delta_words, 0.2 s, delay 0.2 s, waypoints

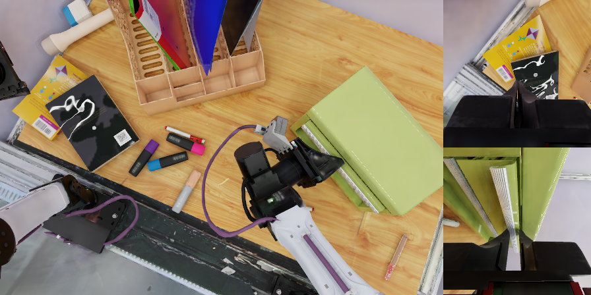R 244 614 71, 81 22 54, 21 -97 9, 19. L -436 596 231, -15 90 40, 93 0 36, 0. Camera 749, 0 99 16, 100 0 0

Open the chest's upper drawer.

R right 8 near 15 tipnear 1 cw 3 tipright 4 close 19 L right 0 tipaway 0
